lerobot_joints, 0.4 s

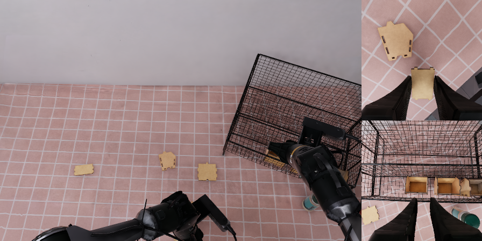R joints 11 78 -58 -20 51 43, 327 -278 189, 44 -15 -88, -36 -93 -2, 19. L joints -61 106 -66 -9 51 -4, 153 -12 49, -6 -6 -100, -78 -62 9, 32. Camera 18 8 939, 47 0 -88, 0 -100 1
{"right_j1.pos": 11.4, "right_j2.pos": 77.9, "right_j3.pos": -58.1, "right_j4.pos": -19.9, "right_j5.pos": 50.5, "right_j6.pos": 43.4, "right_grip.pos": 19, "left_j1.pos": -60.6, "left_j2.pos": 105.7, "left_j3.pos": -65.9, "left_j4.pos": -8.8, "left_j5.pos": 51.0, "left_j6.pos": -3.9, "left_grip.pos": 32}

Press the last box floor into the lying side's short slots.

{"right_j1.pos": 25.6, "right_j2.pos": 71.5, "right_j3.pos": -52.7, "right_j4.pos": -7.7, "right_j5.pos": 43.2, "right_j6.pos": 44.1, "right_grip.pos": 20, "left_j1.pos": -42.7, "left_j2.pos": 99.4, "left_j3.pos": -61.3, "left_j4.pos": -31.3, "left_j5.pos": 53.4, "left_j6.pos": -17.7, "left_grip.pos": 21}
